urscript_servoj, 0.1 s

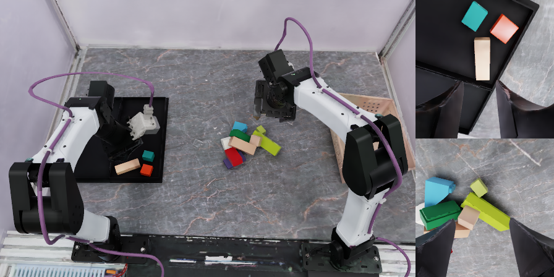R joints 27 107 86 -45 10 29, 377 -124 116, 44 3 -90, -5 -100 -6, 64. L joints 1 81 57 -57 18 66, 250 290 100, 14 -31 -94, -91 -40 -1, 35. Camera -184 24 955, 50 3 -87, 4 -100 -1
servoj([0.4722, 1.8613, 1.4944, -0.7831, 0.1740, 0.4984]) # right
rq_move(61) # right
servoj([0.0241, 1.4210, 0.9921, -1.0009, 0.3061, 1.1594]) # left
rq_move(148) # left

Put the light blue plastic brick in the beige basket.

servoj([0.5536, 2.0464, 1.7231, -0.9374, 0.2503, 0.7109]) # right
rq_move(58) # right
rq_move(146) # left
